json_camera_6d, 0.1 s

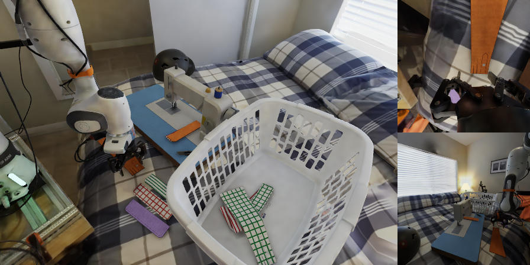R -268 145 834, -2 76 64, 71 -44 55, 78. Camera 732, 2 -71 -70
{"arm": {"position": [-0.268, 0.145, 0.834], "rotation": [-0.702, -0.472, 0.533, 0.711, -0.440, 0.548], "gripper": 0.078}}

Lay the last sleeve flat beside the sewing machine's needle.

{"arm": {"position": [-0.249, 0.144, 0.846], "rotation": [-0.683, -0.484, 0.546, 0.730, -0.443, 0.521], "gripper": 0.079}}
